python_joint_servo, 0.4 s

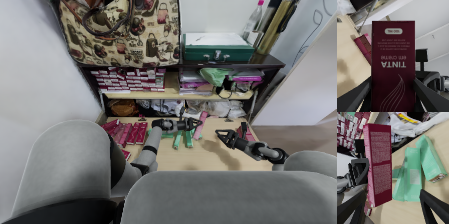R joints 34 18 32 -126 57 65 -37, 421 -209 179, 68 69 -25, 17 -48 -86, 69. L joints 2 -3 -10 -83 22 51 -62, 495 -119 178, 11 -99 1, -45 -4 89, 44. Torso joints 11. Base. Camera 65 61 719, 70 0 -72, 0 -100 0
right.servo_j([0.588, 0.309, 0.565, -2.205, 0.997, 1.135, -0.647])
right.gripper.move(0.069)
left.servo_j([0.038, -0.055, -0.181, -1.443, 0.378, 0.896, -1.088])
left.gripper.move(0.044)
torso.move(0.011)
base.move(0.000, 0.000, 0.000)

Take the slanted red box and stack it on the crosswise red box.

right.servo_j([0.594, 0.297, 0.545, -2.140, 1.033, 1.097, -0.747])
right.gripper.move(0.070)
left.servo_j([0.072, -0.128, -0.115, -1.388, 0.449, 0.921, -1.088])
left.gripper.move(0.039)
